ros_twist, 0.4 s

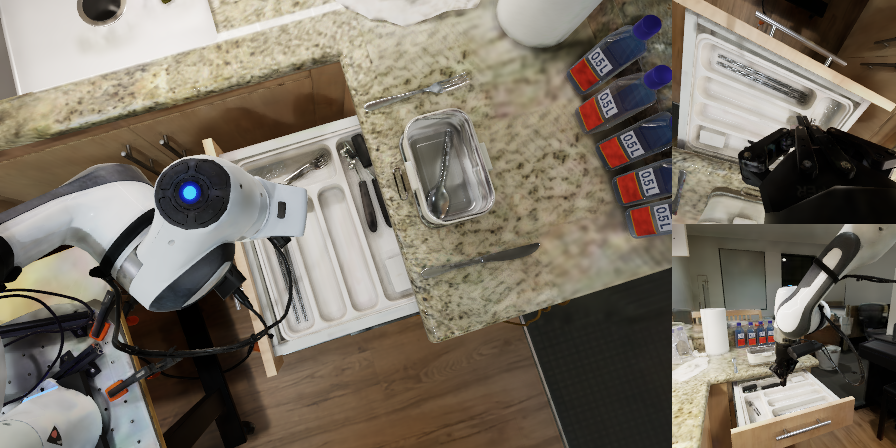R 501 195 39, 7 5 -100, -32 95 2, 0. Camera 561 56 772, 6 11 -99, 92 -39 1

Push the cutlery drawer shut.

twist: {linear: {x: -0.240, y: 0.029, z: -0.100}, angular: {x: -0.06, y: 0.16, z: -0.68}}
gripper: {position: 0.000}
